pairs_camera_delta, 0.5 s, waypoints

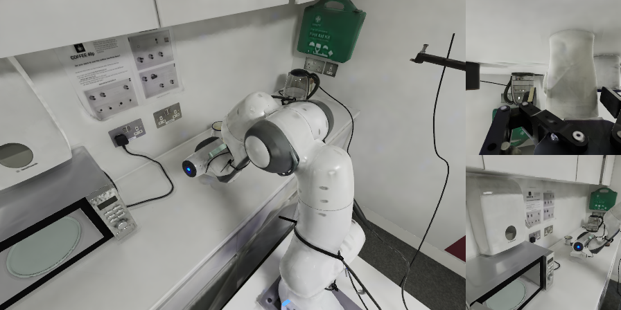R -29 -45 1083, 38 -29 88, -91 -26 31, 87. Camera 770, -1 -74 -67

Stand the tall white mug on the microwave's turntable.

position x=+0 y=+7 z=+18 rotation rx=-0.9 ry=-0.8 rz=+0.4
